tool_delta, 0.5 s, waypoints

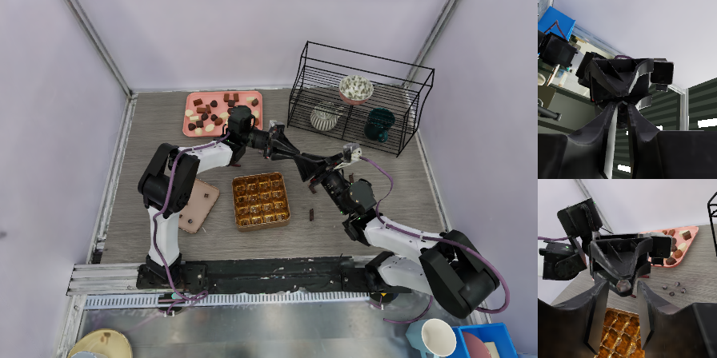R 87 705 426, -53 -19 83, 68 49 55, 30. L 69 718 447, 97 5 -24, 17 -83 53, 12. Camera 939, -1 89 45, 100 1 0

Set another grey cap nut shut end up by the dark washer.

R501501500500500499470 L500500500500500500488
